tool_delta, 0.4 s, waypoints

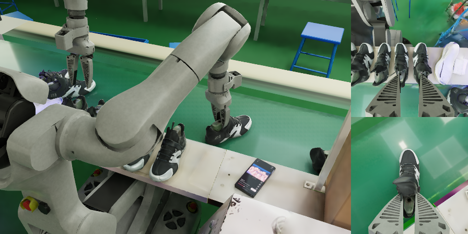R 180 786 914, 14 99 9, 56 0 -83, 32. L -358 631 960, -8 98 -20, -93 0 37, 57. Camera 833, 0 64 77, 100 0 0

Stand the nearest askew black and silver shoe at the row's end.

R500500500500500500480 L500500500500500500502
